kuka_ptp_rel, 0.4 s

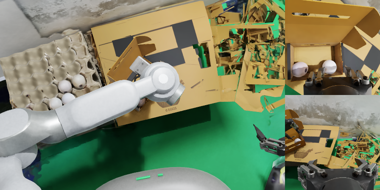R joints -111 78 72 136 15 -36 -41, 298 -336 381, 78 21 -60, 25 -97 -1, 97. L joints 1 -74 56 -86 -139 -30 -72, 500 -52 248, 34 -4 -94, 67 -69 28, 48. Camera 153 32 1382, 25 -3 -97, -12 -99 0

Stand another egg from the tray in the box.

L: PTP_REL {A1 -2.26, A2 8.11, A3 1.85, A4 -12.16, A5 1.42, A6 11.31, A7 -0.40}
L: GRIP(52.0)
